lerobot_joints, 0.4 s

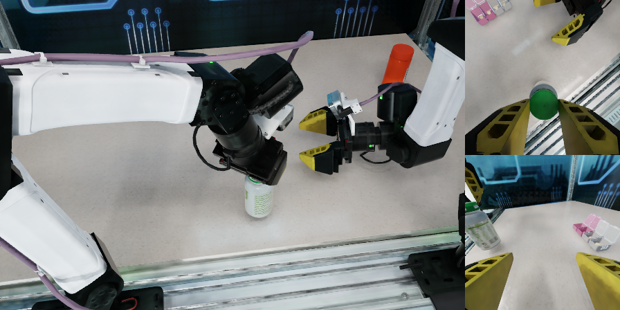R joints 12 114 24 69 -63 -16, 290 -91 61, 23 96 -16, 97 -25 -5, 91. L joints -64 78 57 -44 -9 -23, 161 31 129, 32 -30 -90, -64 -76 3, 39. Camera -294 136 620, 71 -9 -70, -14 -99 -1
{"right_j1.pos": 11.7, "right_j2.pos": 114.2, "right_j3.pos": 23.9, "right_j4.pos": 69.5, "right_j5.pos": -62.6, "right_j6.pos": -16.4, "right_grip.pos": 98, "left_j1.pos": -64.1, "left_j2.pos": 78.0, "left_j3.pos": 57.1, "left_j4.pos": -43.8, "left_j5.pos": -8.9, "left_j6.pos": -22.9, "left_grip.pos": 42}

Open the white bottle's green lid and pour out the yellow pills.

{"right_j1.pos": 11.7, "right_j2.pos": 113.8, "right_j3.pos": 23.1, "right_j4.pos": 77.1, "right_j5.pos": -62.1, "right_j6.pos": -12.9, "right_grip.pos": 99, "left_j1.pos": -34.5, "left_j2.pos": 88.3, "left_j3.pos": 61.6, "left_j4.pos": -29.1, "left_j5.pos": 31.3, "left_j6.pos": 27.6, "left_grip.pos": 28}
